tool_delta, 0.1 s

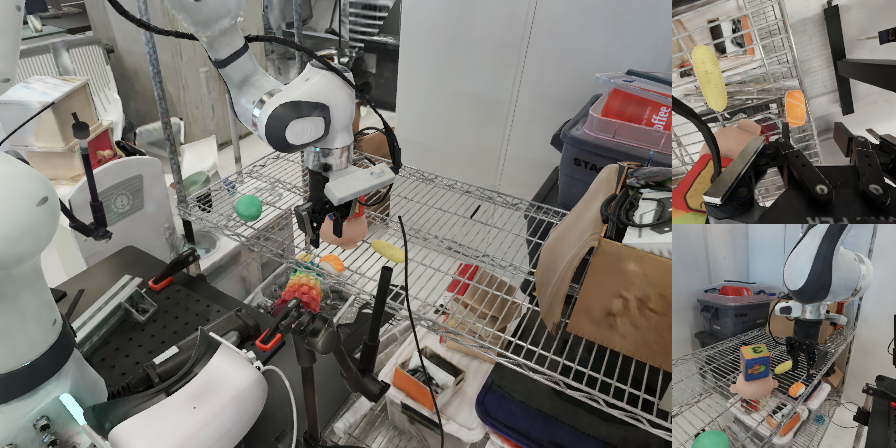R -22 568 801, -3 100 2, -77 -2 -63, 55. Camera 655, 0 56 83, 100 0 0

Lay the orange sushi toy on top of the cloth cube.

R502489504502504500501
